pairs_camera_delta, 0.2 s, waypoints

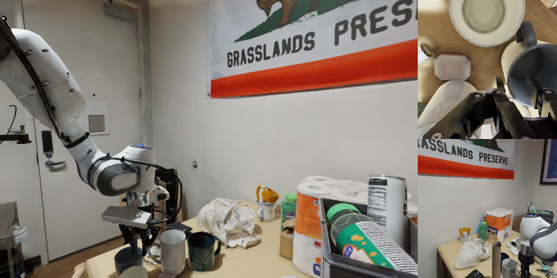R -224 361 664, -5 99 14, -97 -8 22, 32. Camera 545, 0 -99 -12

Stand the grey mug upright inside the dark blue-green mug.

position x=+0 y=+17 z=-5 rotation rx=-0.4 ry=+5.0 rz=+0.3 grip=+1
